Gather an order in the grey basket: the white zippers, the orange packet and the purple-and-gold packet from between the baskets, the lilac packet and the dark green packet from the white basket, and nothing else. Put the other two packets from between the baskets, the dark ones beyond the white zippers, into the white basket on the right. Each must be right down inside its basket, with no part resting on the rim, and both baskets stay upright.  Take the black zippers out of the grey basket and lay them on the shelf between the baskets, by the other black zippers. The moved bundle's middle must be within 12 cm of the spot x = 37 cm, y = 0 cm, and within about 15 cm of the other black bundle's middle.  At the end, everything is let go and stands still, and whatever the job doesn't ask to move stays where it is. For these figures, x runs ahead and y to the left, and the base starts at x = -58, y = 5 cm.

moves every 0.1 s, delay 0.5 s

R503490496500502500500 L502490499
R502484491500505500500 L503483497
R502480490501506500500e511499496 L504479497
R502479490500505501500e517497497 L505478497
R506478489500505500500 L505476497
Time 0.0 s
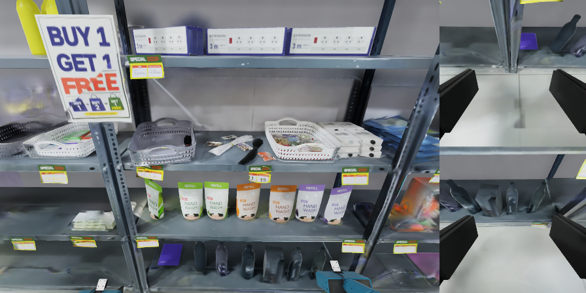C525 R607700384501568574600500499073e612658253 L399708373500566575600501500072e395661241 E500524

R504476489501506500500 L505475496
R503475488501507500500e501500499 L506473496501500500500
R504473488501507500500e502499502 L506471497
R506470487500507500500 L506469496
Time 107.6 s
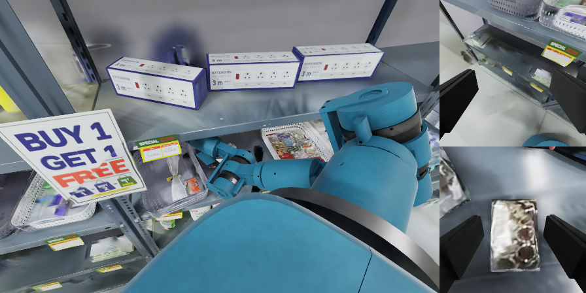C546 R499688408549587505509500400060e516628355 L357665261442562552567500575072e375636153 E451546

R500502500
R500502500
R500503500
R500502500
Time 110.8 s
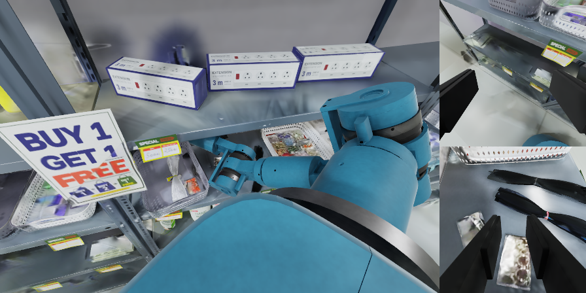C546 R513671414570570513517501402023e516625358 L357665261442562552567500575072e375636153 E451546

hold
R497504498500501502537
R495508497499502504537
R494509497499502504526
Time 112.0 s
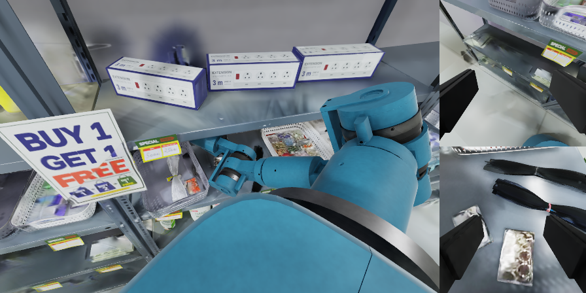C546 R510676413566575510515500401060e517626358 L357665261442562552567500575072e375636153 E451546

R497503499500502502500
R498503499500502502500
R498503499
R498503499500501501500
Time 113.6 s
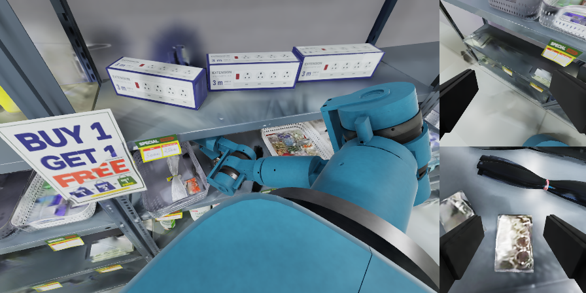C546 R506681411557582503503501400060e516626358 L357665261442562552567500575072e375636153 E451546

R499501500499501501500
hold
hold
hold
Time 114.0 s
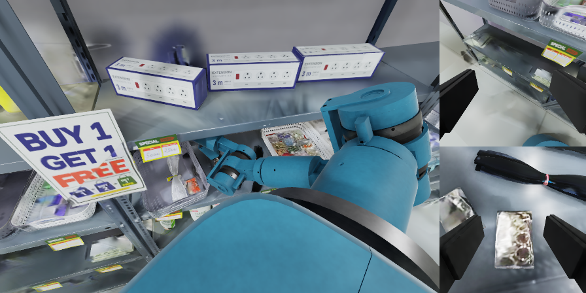C546 R505682411556583502501501400060e516626358 L357665261442562552567500575072e375636153 E451546

hold
R500501500
R500502500
R499502500
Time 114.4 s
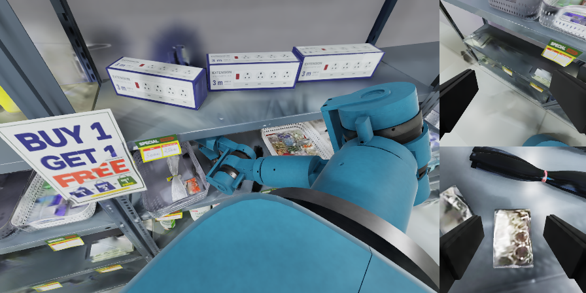C546 R505683410555584501501500400060e516626358 L357665261442562552567500575072e375636153 E451546

R499502500
R500502500
R500502500
R500502500
R499502500
R499502500
R499502500
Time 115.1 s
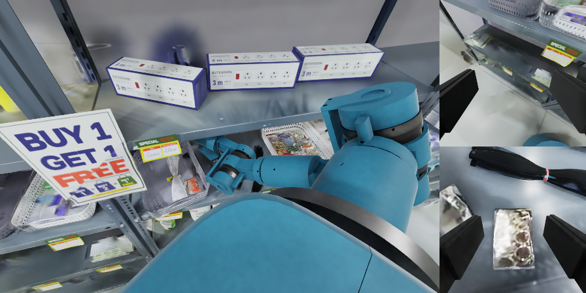C546 R505683411555584500501500400060e516625358 L357665261442562552567500575072e375636153 E451546

R500502500
R499502500
R499502500
R500502500
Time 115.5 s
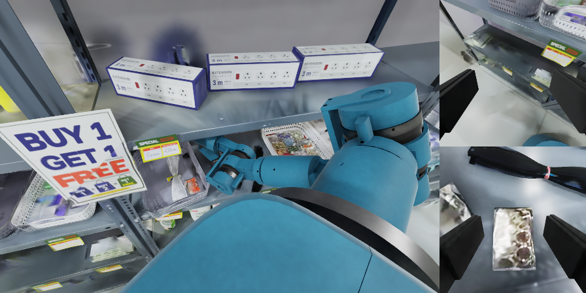C546 R505685411555584500501500400060e516625358 L357665261442562552567500575072e375636153 E451546

R500503500501500501500
R499502500
R500502500
R499502500
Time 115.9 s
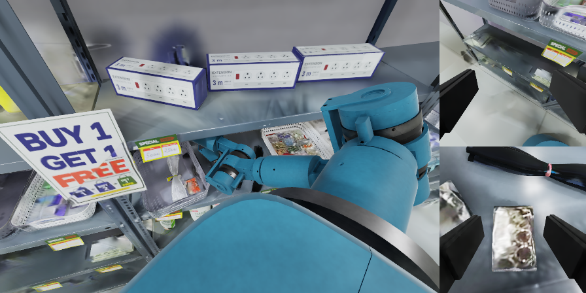C546 R505685411555584500501500400060e516626358 L357665261442562552567500575072e375636153 E451546

R499502500
R500502500
R500502500
R500502500
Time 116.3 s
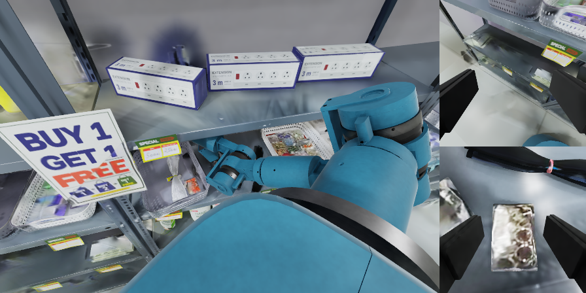C546 R504686411554584501501501400060e516626358 L357665261442562552567500575072e375636153 E451546

R500502500
R500502500
R500503500
R500502500
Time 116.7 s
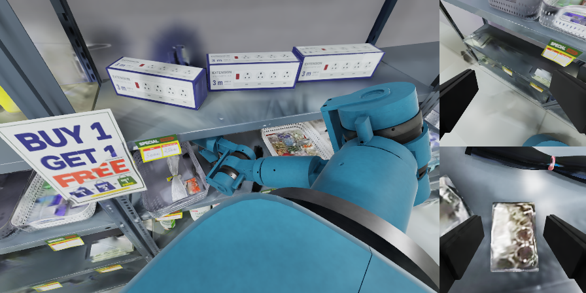C546 R504687411554584501501501400060e516626358 L357665261442562552567500575072e375636153 E451546

R500502500
R500502500
R500502500
R500502500
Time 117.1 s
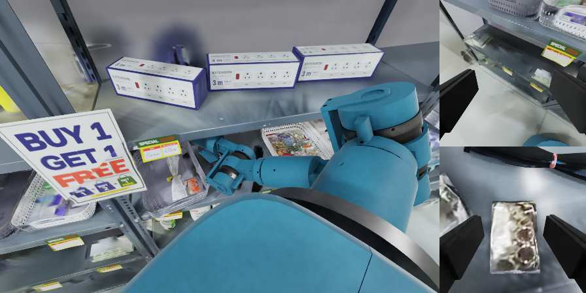C546 R504688411554584501501501400060e516626358 L357665261442562552567500575072e375636153 E451546

R500502500
R500502500
R500502500
R500502500
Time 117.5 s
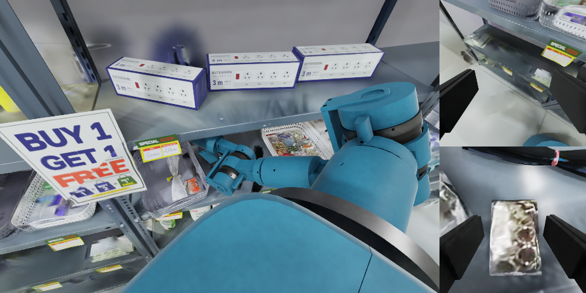C546 R504689411554584501501501400060e516626357 L357665261442562552567500575072e375636153 E451546

R500503500
R500503500
R500502500
R500500500
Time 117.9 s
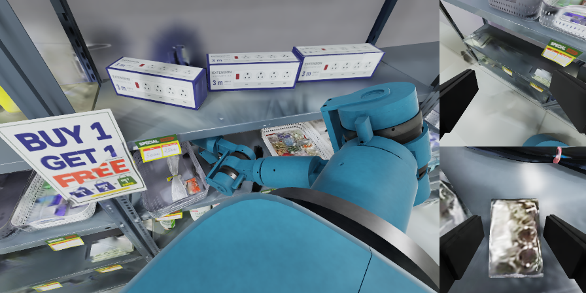C546 R504690411554584501501501400060e516626357 L357665261442562552567500575072e375636153 E451546

hold
hold
R500499500
R501498500
